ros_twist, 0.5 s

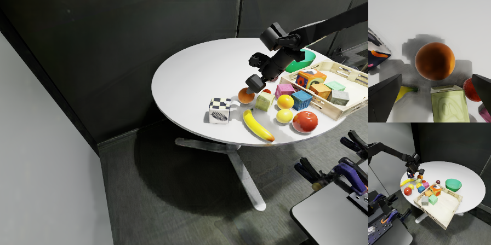R 500 70 96, 44 15 -89, 32 -95 0, 85. Camera 42 543 527, 68 -22 -70, -41 -91 -10

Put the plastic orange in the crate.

twist: {linear: {x: 0.012, y: 0.005, z: -0.026}, angular: {x: 0.00, y: -0.01, z: 0.00}}
gripper: {position: 0.086}
